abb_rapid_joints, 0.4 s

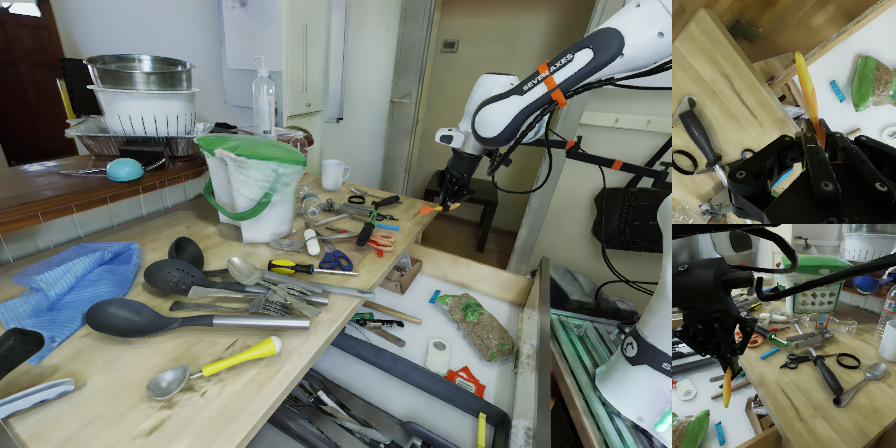R joints 5 -7 -48 -141 -6 147 -78, 375 -348 71, 15 -9 -98, -60 78 -16, 11. Camera 465 543 410, 21 -87 -44, -96 -26 5
MoveAbsJ [4.6,-7.4,-48.5,-141.4,-5.9,146.7,-78.1], vmax, fine, tool0;
g_MoveTo 11.5;

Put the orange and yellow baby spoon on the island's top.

MoveAbsJ [3.2,11.6,-49.6,-123.4,16.4,138.2,-96.9], vmax, fine, tool0;
g_MoveTo 0.1;
